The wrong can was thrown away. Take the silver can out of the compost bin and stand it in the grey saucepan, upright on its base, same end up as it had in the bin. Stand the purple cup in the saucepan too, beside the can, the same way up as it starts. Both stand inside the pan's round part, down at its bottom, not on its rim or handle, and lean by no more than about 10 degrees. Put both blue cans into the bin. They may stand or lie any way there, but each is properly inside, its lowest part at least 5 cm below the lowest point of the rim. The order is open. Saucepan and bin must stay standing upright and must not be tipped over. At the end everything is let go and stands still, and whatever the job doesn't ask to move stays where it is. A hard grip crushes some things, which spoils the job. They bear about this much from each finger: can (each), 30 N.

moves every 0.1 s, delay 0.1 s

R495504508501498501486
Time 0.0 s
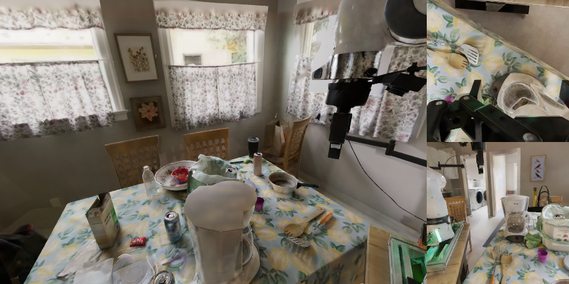C522 R573552351497600494440494420088e664492276

R491507516501496501486
R484512527502494502489
R480516536502492502500
R480517538502491501500
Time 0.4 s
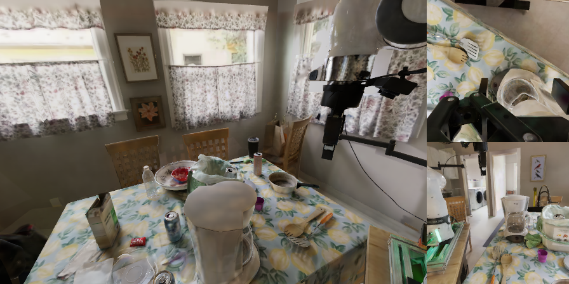C522 R569554356494600496443493418074e661489279

R480518541502490500500
R478517543502490500500
R477515545503489500500
R482509536502491500500
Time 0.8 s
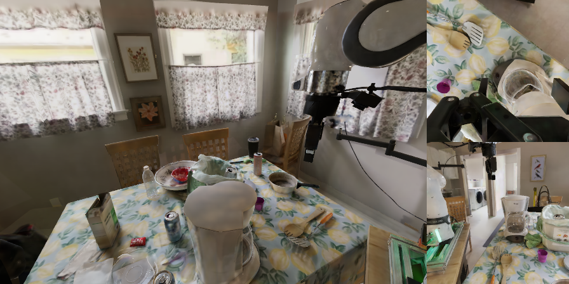C522 R563561367492600497450494414074e655483286

R481509537502491500500
R479509539503491500500
R477510544504490501500
R482508536503492500500
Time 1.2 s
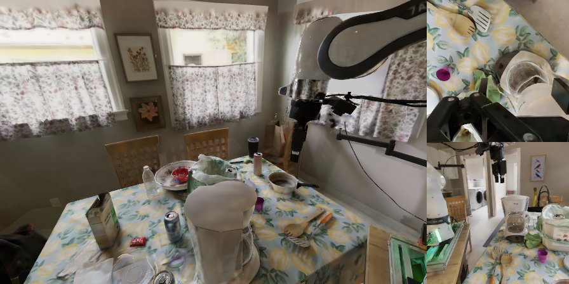C522 R557565376491600499456495410074e648479294

R481510538503492500500
R480511540503491500500
R477512545504490500500
R481509537503492500500
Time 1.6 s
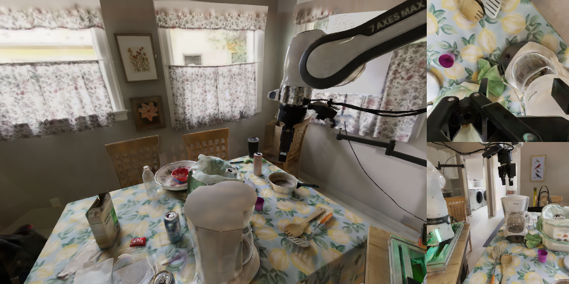C522 R551569385489599500462496408074e640476301

R480510538503491500500
R478511540503491501500
R475512544504490501500
R480510536503492501500
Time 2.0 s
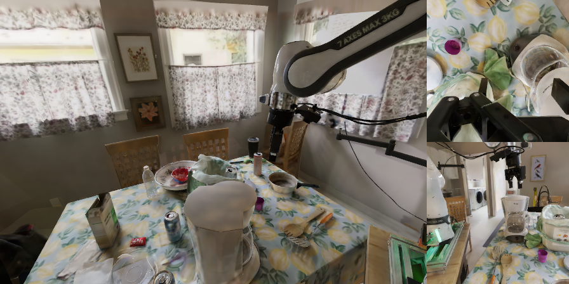C522 R546573395488599503469499405074e633474309

R478511536502491501500
R475512538503490502500
R472513542503489503500
R477510535502492503500
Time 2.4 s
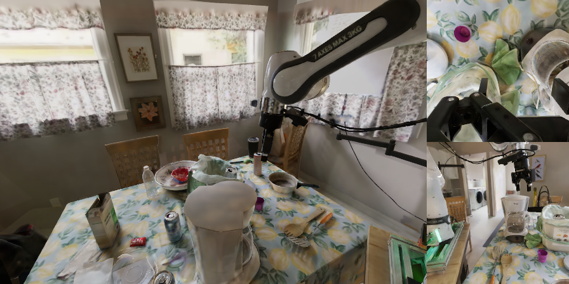C522 R541577404487599505477502403074e624474315

R476511536503492503500
R474512539504491503500
R472513542504489503500
R477510535503491502500
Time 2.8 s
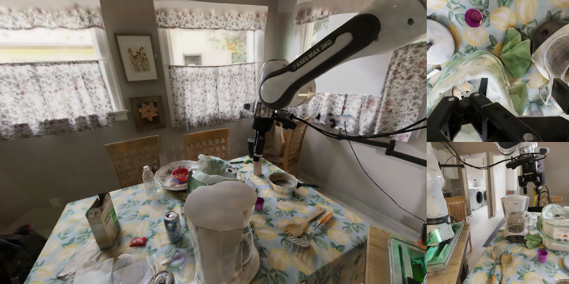C522 R535581413484598507484504401074e616475322

R476512537503491502500
R474513539504490502500
R472514544505489503500
R477511536504492502500
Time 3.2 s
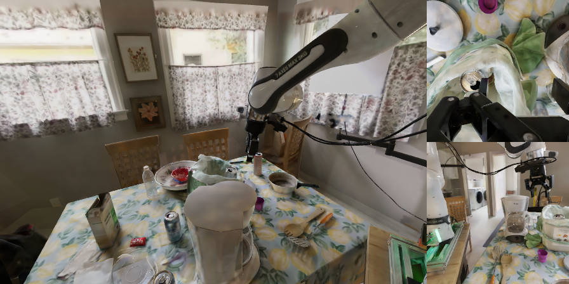C522 R529585422482598509492508401074e608477328

R478515537504492502500
R477518539504492502500
R476520541504491502500
R480516535504493502500
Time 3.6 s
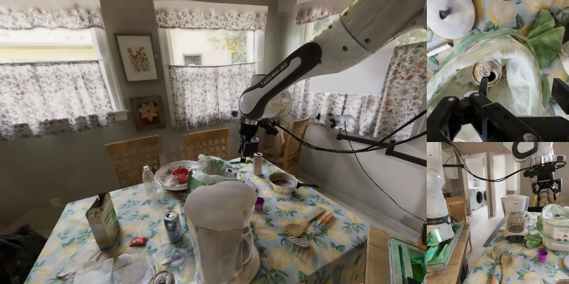C522 R524591430480597511499511401074e600481334

R481518530503495501500
R482517524502496502500
R483516521502496502500
R485514519502496502500
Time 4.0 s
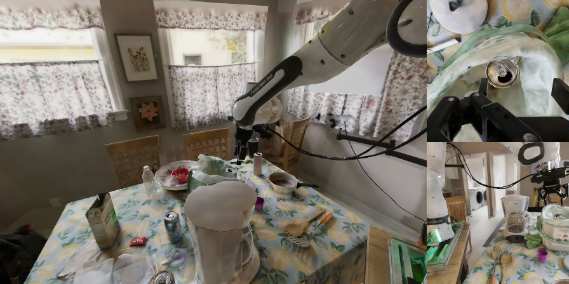C522 R520597436480597512503513401074e594485338

R487512517501497502500
R489509514501497502500
R490507512501498502500
R491507510501498502500
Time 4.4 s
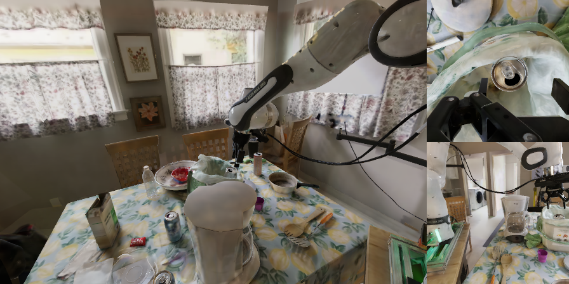C522 R519601439480597513504514401074e590488341

R491506509501498502500
R491507509501498502500
R491505508501498502500
R492503508500498503500
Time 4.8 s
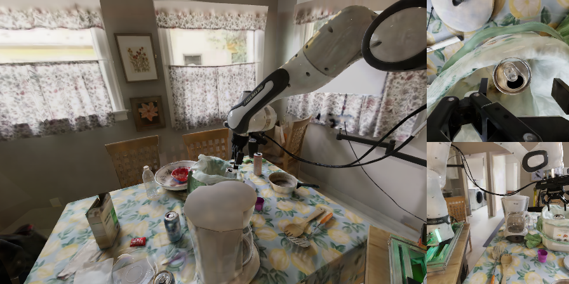C522 R518604440480597513505514401074e589489342

R493500507500498503500
R494498507
R495497507
R494497506
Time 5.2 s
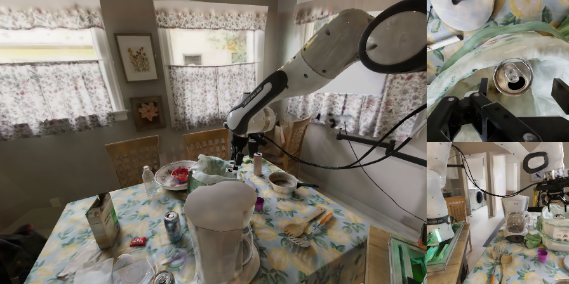C522 R517604440479597513505514401074e589490343

R495498505
R497499504
R498500502
hold
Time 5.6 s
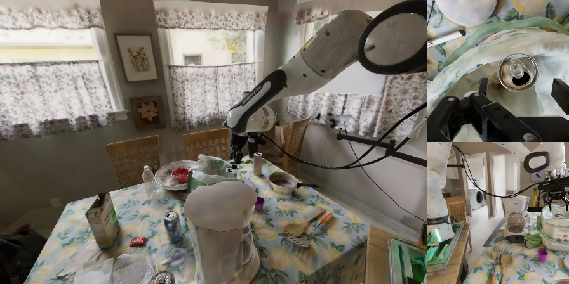C522 R516604442477597513506514401074e589490344

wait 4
R500502500
R498505501
R497508502
R497507502
R497508502499500499500
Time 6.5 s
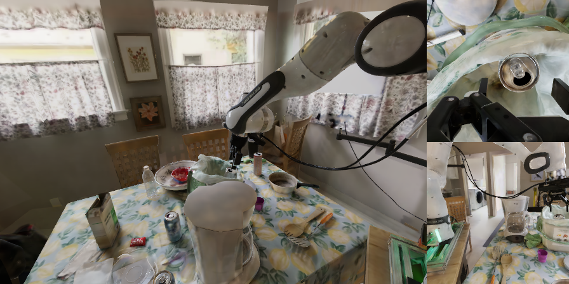C522 R515605442477597513506514401074e588491345

R498508502
R498508502498501499500
R498508501
R498509501497501500500
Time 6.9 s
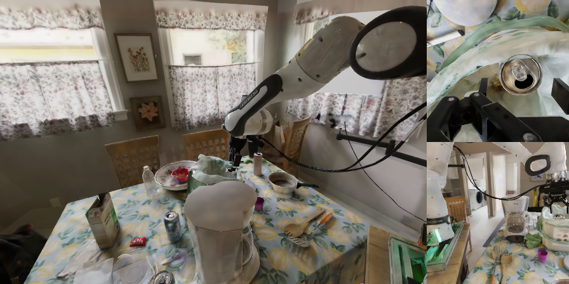C522 R515608442478597512506514401074e586493346

R498509500496501500500
R498509500496500499500
R498509500497500499500
R498508498497499499500
